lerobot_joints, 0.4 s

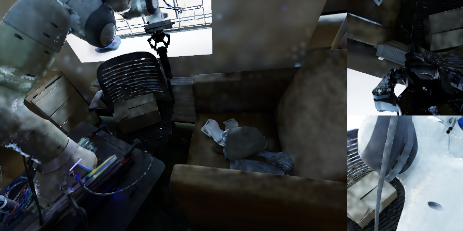R joints -14 62 39 -58 -35 108 -18, 763 96 394, -3 0 -100, -60 80 2, 54. Camera 24 -560 797, 51 50 -70, 52 -83 -21
{"j1.pos": -14.1, "j2.pos": 61.8, "j3.pos": 38.9, "j4.pos": -58.1, "j5.pos": -35.0, "j6.pos": 107.8, "j7.pos": -18.4, "grip.pos": 62}

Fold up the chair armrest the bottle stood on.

{"j1.pos": -14.1, "j2.pos": 60.5, "j3.pos": 38.8, "j4.pos": -58.6, "j5.pos": -34.7, "j6.pos": 107.2, "j7.pos": -18.3, "grip.pos": 100}
